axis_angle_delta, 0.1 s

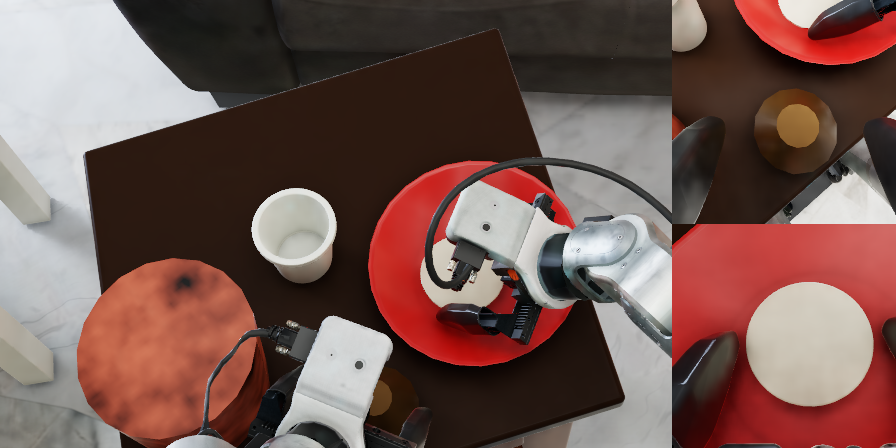R 327 -112 765, 45 55 -70, 77 -63 0, 77. L 232 -1 823, 50 -40 -77, -64 -77 -2, 77. Camera 4 1 1607, 43 -2 -90, -27 -96 -10

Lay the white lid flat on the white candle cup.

right position: -0.1 -0.1 -0.2; rotation: -0.36 0.93 -0.09 0.7; gripper: 7.8
left position: 0.0 0.0 0.0; gripper: 7.8
